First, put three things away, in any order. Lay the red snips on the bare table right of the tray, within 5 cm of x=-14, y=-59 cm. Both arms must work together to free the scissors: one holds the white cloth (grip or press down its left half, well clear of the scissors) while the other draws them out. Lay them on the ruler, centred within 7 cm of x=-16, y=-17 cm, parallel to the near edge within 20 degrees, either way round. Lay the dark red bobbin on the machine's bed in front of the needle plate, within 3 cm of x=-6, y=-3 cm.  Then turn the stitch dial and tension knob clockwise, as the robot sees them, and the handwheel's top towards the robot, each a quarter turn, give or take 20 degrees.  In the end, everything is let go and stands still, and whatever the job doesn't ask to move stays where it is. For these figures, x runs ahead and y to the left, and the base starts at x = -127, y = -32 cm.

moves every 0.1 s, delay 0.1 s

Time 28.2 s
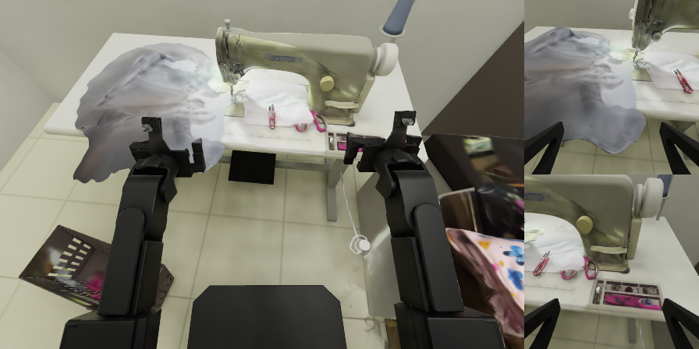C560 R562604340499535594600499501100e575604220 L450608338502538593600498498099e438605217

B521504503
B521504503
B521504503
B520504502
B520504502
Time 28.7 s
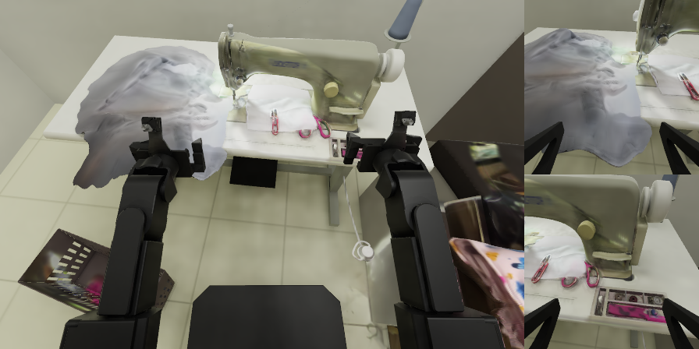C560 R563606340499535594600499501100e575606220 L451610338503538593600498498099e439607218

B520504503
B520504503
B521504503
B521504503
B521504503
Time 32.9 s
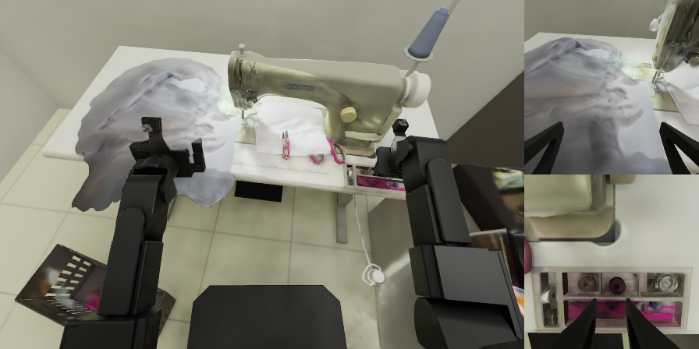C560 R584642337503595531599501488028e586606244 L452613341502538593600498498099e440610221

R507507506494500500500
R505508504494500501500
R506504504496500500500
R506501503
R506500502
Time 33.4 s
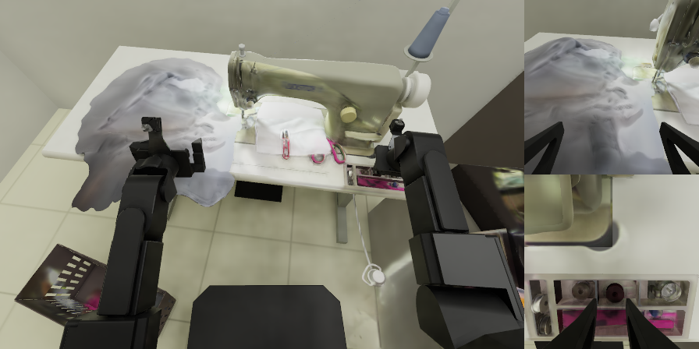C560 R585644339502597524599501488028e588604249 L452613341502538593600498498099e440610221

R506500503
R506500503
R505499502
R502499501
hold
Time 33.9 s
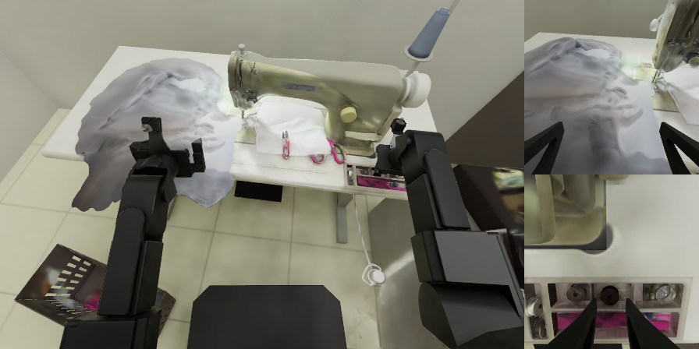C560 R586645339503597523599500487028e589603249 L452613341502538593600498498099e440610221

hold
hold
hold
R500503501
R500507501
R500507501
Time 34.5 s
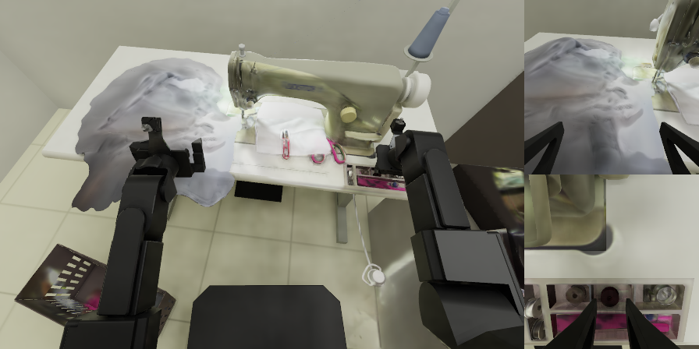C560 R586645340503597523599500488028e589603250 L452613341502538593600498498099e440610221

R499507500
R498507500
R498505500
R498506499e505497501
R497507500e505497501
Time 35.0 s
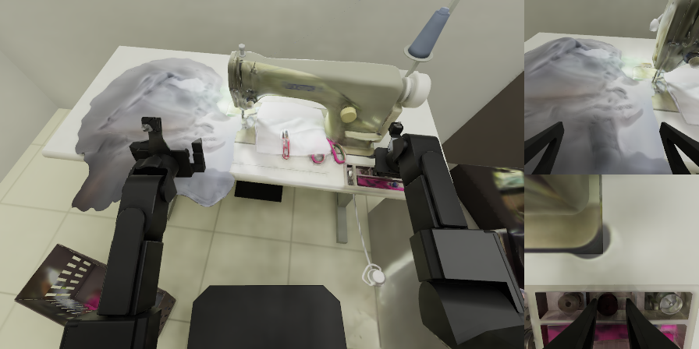C560 R586649340503597523599500488028e589603250 L452613341502538593600498498099e440610221

R501506498
R499504498
R499502499
R499502499
R499501498
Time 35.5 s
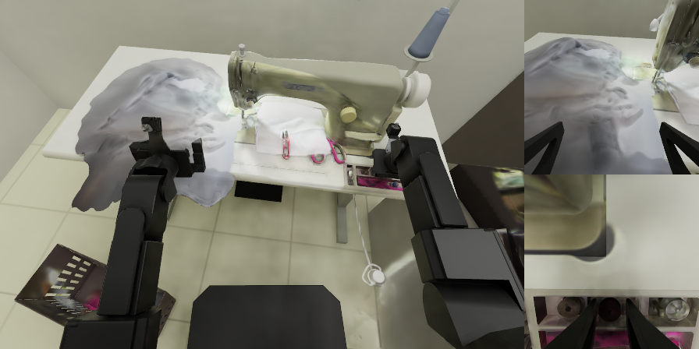C560 R586650340503597523599499488028e590603250 L452613341502538593600498498099e440610221

R499501498
R499501499
R499501498
R498501498
R499501499
hold
R499500499500500500495
R499500499500500500495
R499499500500500500492
R500499499500500500492
R500499500500500500492
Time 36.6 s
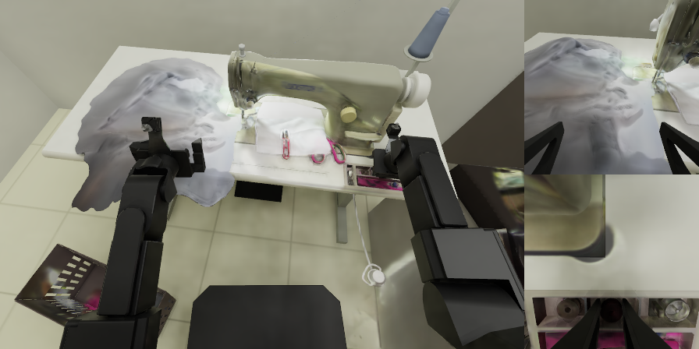C560 R586650340503597523599499488020e590603250 L452613341502538593600498498099e440610221

R500499500500500500492
R500499499500500500495
R500499500500500500495
R500499500500500500506
hold
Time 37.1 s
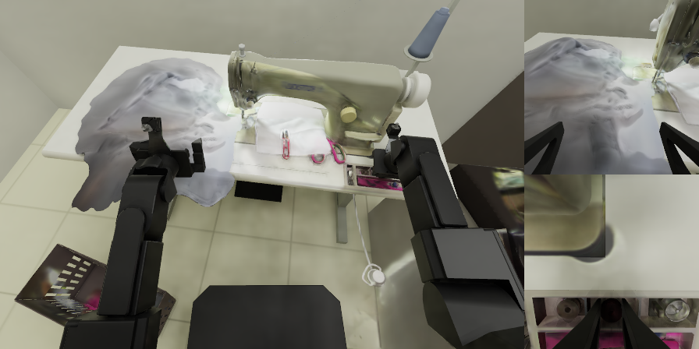C560 R586650340503597523599499488019e590603250 L452613341502538593600498498099e440610221

R500488500
R500478500
R492468500502498500500
R486465500505496500500
R465471500511491500500
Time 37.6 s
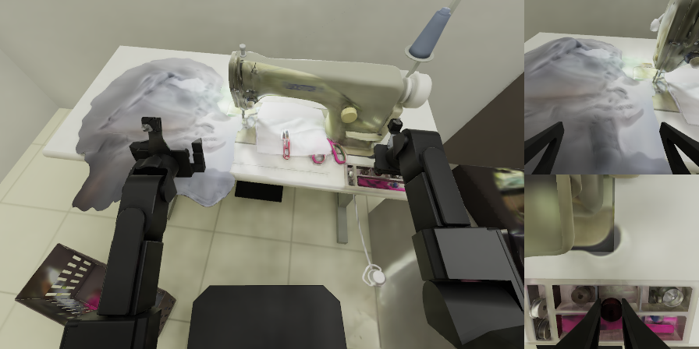C560 R585645340502598521599500488019e590602251 L452613341502538593600498498099e440610221

R446478498515486500500e493506484
R430485497516483501500e487507484
R426486499516482501500
R428486508513483501500
R429488513511482501500
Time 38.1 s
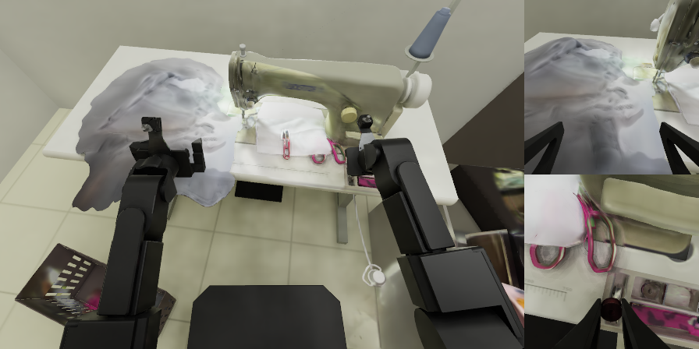C560 R560638340496590542599499512019e586605246 L452613341502538593600498498099e440610221

R432491520510482500500
R435491526509483499500
R436495529508483499500
R436498527508483499500
R438501525507484499500
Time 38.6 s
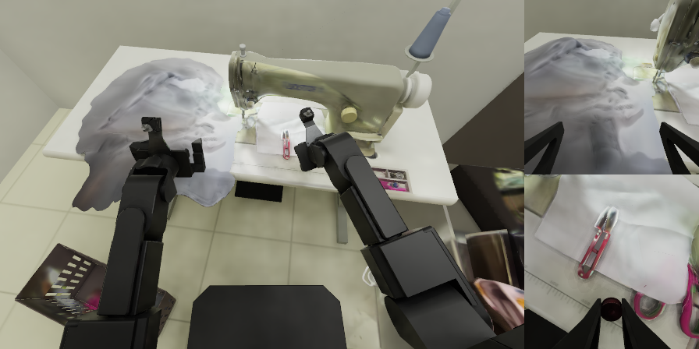C560 R528636349482582554591494541019e576605255 L452613341502538593600498498099e441610221

R437501525506484499500
R438499526507484498500
R439498526507484498500
R451502523505488498500
R464506521503492498500
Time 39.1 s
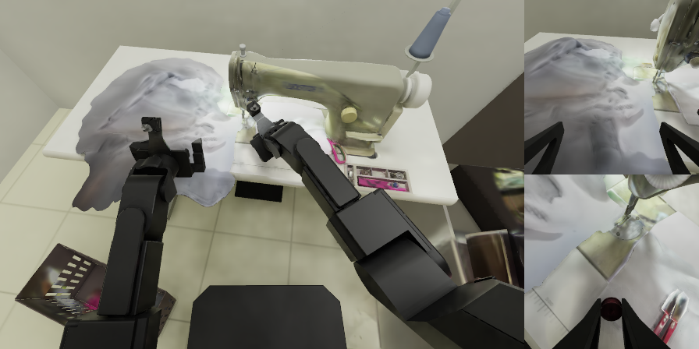C560 R501636359468576557578486561019e565601270 L453613341502538593600498498099e441610221

R475510520500496498500
R480512521e482479530
R483509520e484479528
R486507517
R492508510
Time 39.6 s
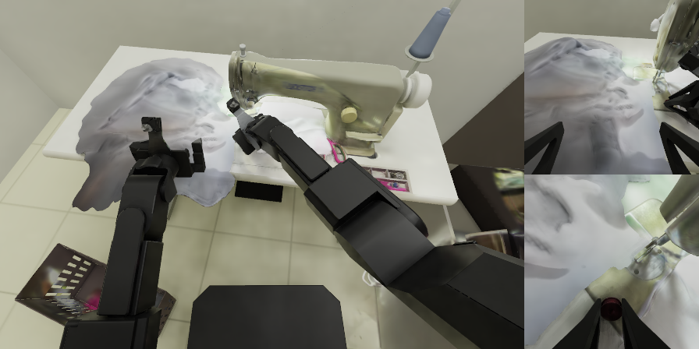C560 R488642369465575556573483567019e555593283 L453613341502538593600498498099e441610221

R495508503
R497502502
R497498502
R497498501500500500514
R497498501500500500512
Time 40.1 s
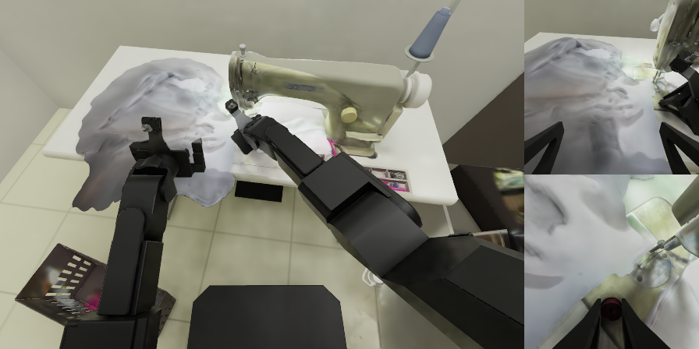C560 R487645370465575556573484567021e553590286 L453613341502538593600498498099e441610221

R497497501500499500508
R496495502
R497494503
R498495502
R499497501
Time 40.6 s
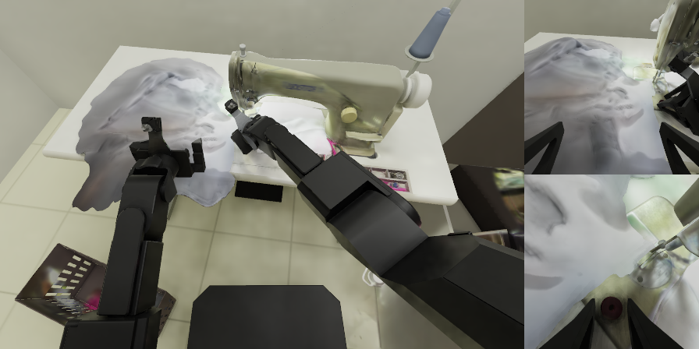C560 R486645371466575556573483567031e553590286 L453613341502538593600498498099e441610221

R499498500
R499498500
R499498500
R500498500
hold
R499498500
hold
R504491495
R507483489
R512475484502501502500
R524481480501503502500
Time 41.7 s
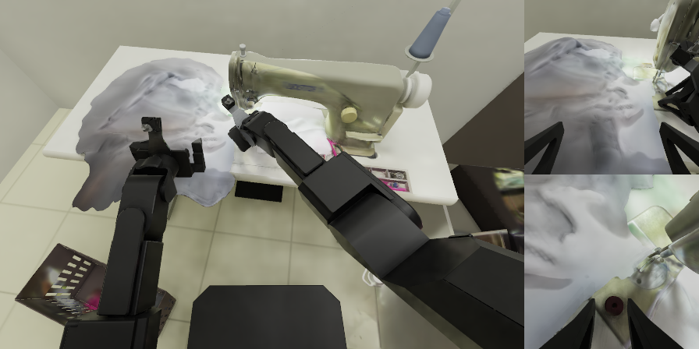C560 R485639369466576556572483567031e554592284 L453613341502538593600498498099e441610221

R531491482500512503500
R534494488500520505500
R531499488499521505508e509514474
R533502488498522505508e508512477
R535503489498521504509
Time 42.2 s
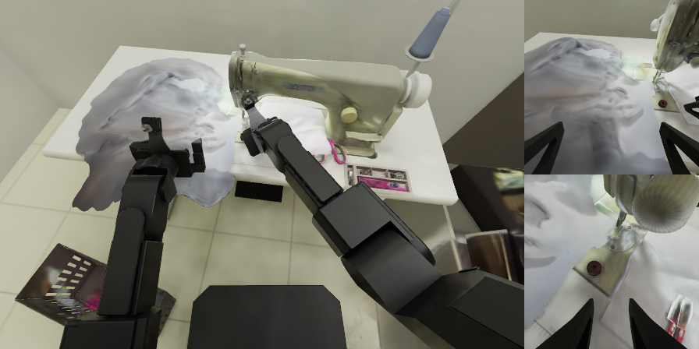C560 R498636363477575562588489546036e559600273 L453613341502538593600498498099e441610221

R535505487498521504505
R535506487498522504507
R533504487498522505504
R525501488499520506506e498506485
R523501489499519505500e499504489
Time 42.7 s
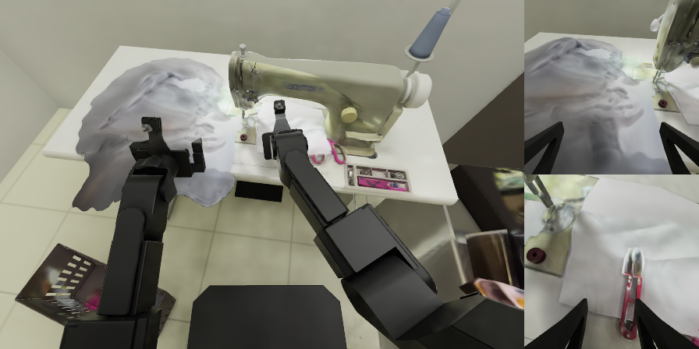C560 R515638359497576565600496509046e559604264 L453613341502538593600498498099e441610221

R514501493499510502500
R505502494
R502502495
R502502495
R502502495
R502502495
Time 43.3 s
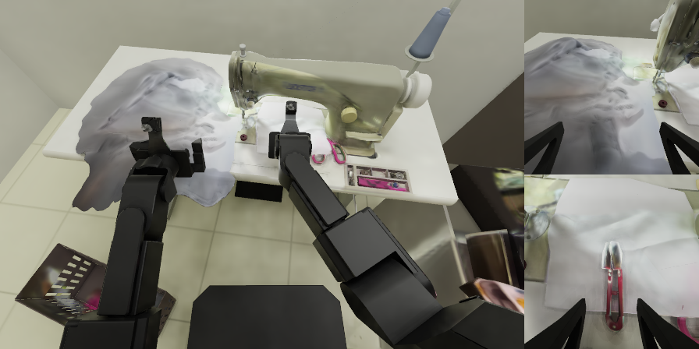C560 R519638357503576565600499497049e559605263 L453613341502538593600498498099e441610221

R502501496
R502499499
R502498500
R502499500
hold
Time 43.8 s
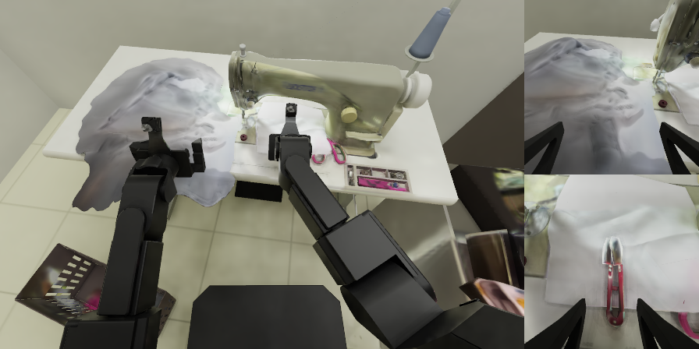C560 R519638356502577564600500497049e559605261 L453613341502538593600498498099e441610221

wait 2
R502505501
R503508502
R503512501
R503515499
R502516499e508496507
R502513499e509496508
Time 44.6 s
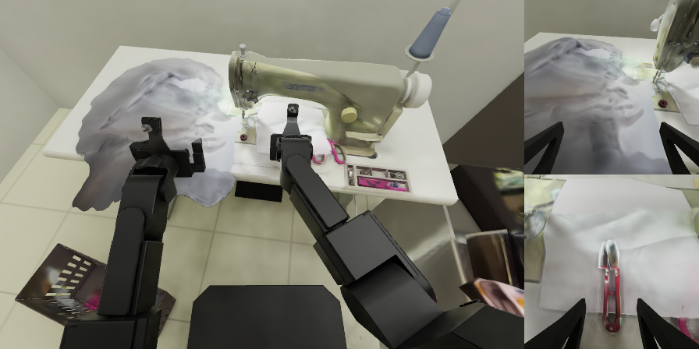C560 R520639357502575566600501496049e559605261 L453613341502538593600498498099e441610221

R503511501499498497500
R506508506
R505507504
R505505504
R504502504e505495509
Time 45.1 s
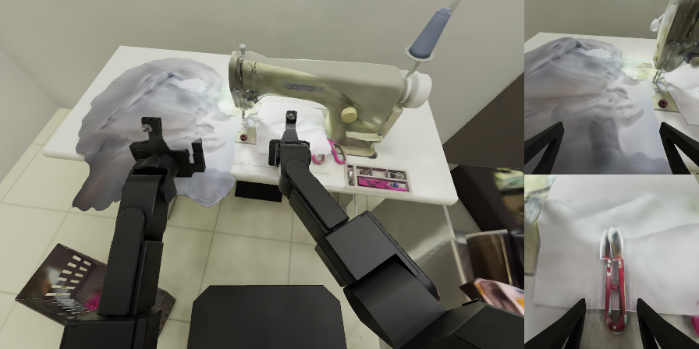C560 R519643356502576565600501496049e560605262 L453613341502538593600498498099e441610221

R504502504
R505500505
R506500506
R504500504
R502501501
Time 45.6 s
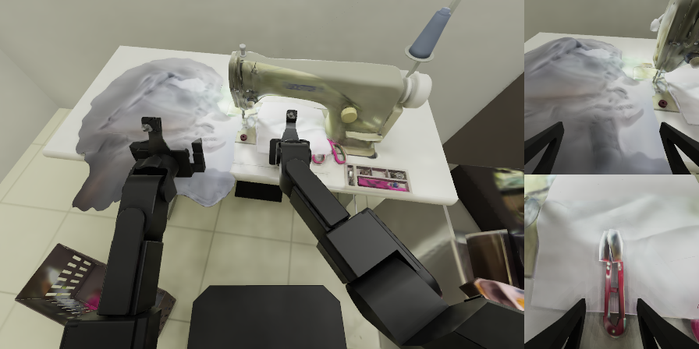C560 R520644357502576565600501497049e561605263 L453613341502538593600498498099e441610221

hold
hold
hold
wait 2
R500499501500500500495
R500499501500500500495
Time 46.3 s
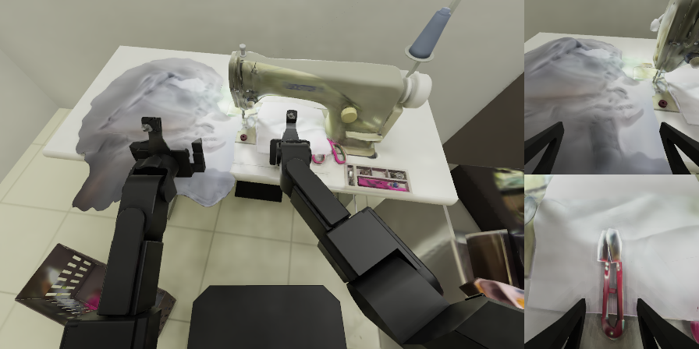C560 R520644357502576565600500497049e561604264 L453613341502538593600498498099e441610221

R500498501500500500492
R500498500500500500492
R500498500500500500492
R500499500500500500492
R500498500500500500492
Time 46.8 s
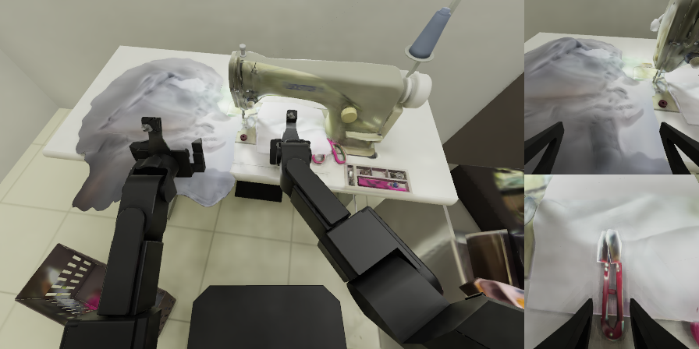C560 R520644357502576565600500497034e561604264 L453613341502538593600498498099e441610221

R500498500500500500492
R500498500500500500492
R500498500500500500492
R500498500500500500492
R500498500500500500492
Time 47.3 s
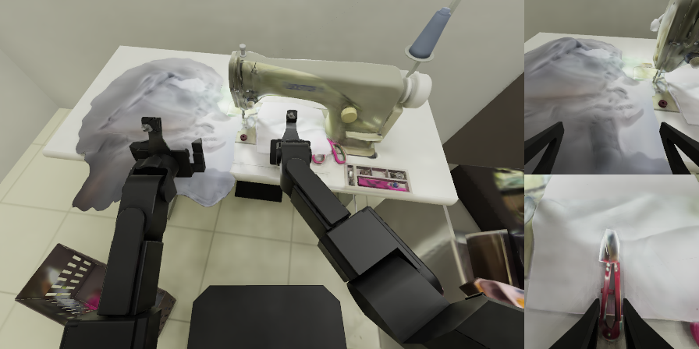C560 R520644357502577564600500497022e562604264 L453613341502538593600498498099e441610221

R500498501500500500495
R500498501500500500495
R499498500500500500506
R500498501
hold
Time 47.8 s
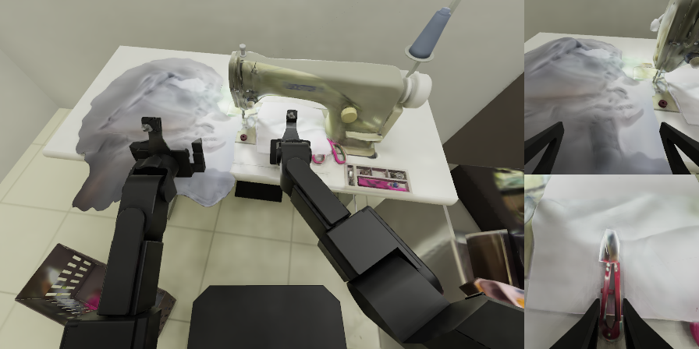C560 R520644357502577564600500497022e562604264 L453613341502538593600498498099e441610221

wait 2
R499493498
R499487497
R499482497
R498480497
R498486497
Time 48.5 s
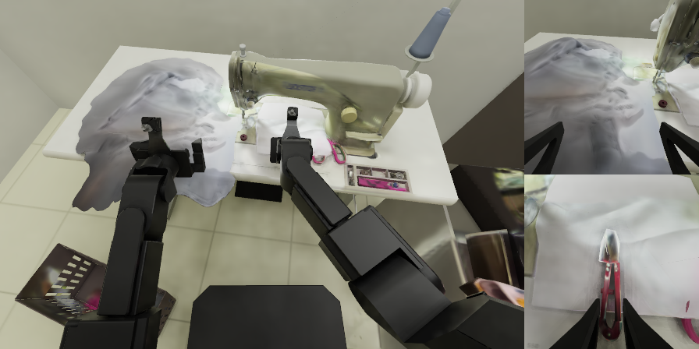C560 R520641356503578563600499496022e562604264 L453613341502538593600498498099e441610221

R498493498
R500498498
R500499497e504499500
R500499497
R499498499
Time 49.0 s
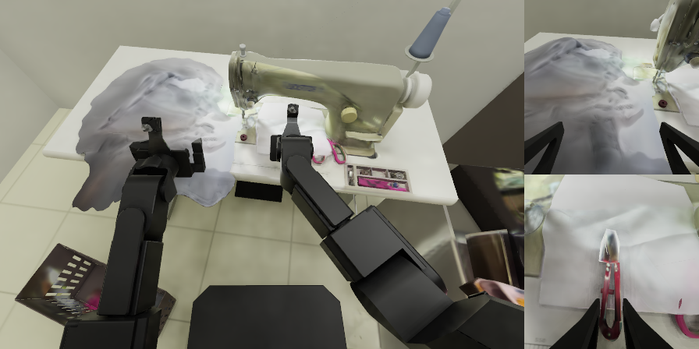C560 R520639356503577564600499496022e563604264 L453613341502538593600498498099e441610221

R498497500
R498498499
R498499499
hold
hold
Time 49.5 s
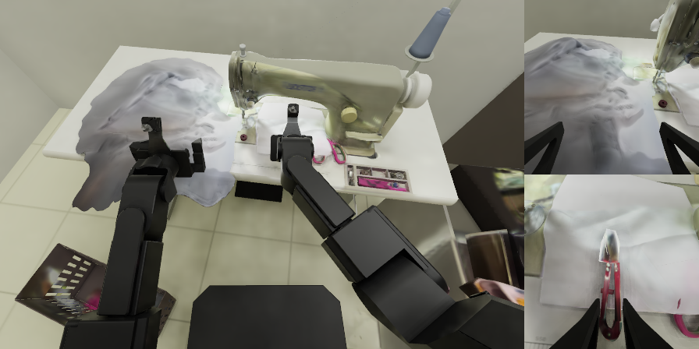C560 R520638356503577564600499497022e564604264 L453613341502538593600498498099e441610221

hold
R505498489
R511498478
R523497460
R533501447
R543498449
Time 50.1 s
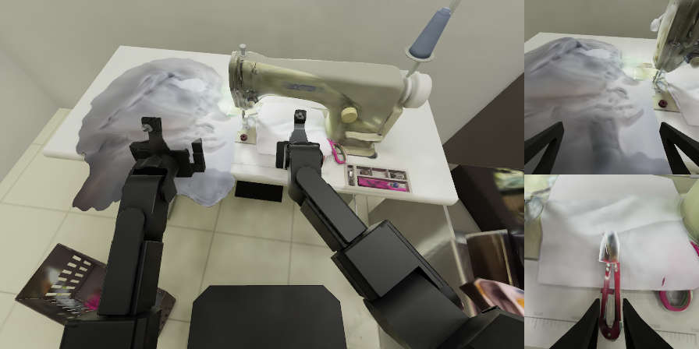C560 R525637346502577564600500496022e570606257 L452613341502538593600498498099e441610221

R550494458
R560492475
R567494485
R571496491
R571497490
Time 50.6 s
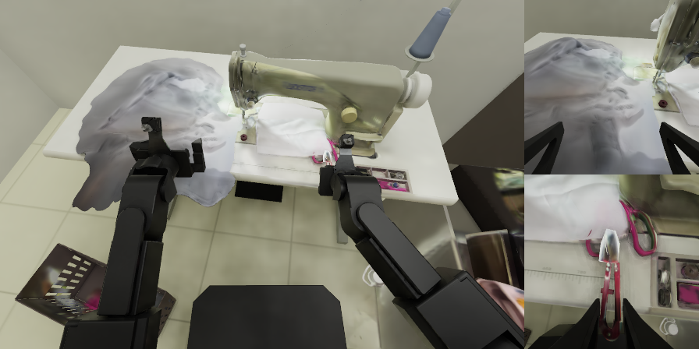C560 R550637331501577564600501497022e592604238 L452613341502538593600498498099e441610221

R571499489
R571499489e539477471
R572499491e536475473
R572500492
R575503497499502497500
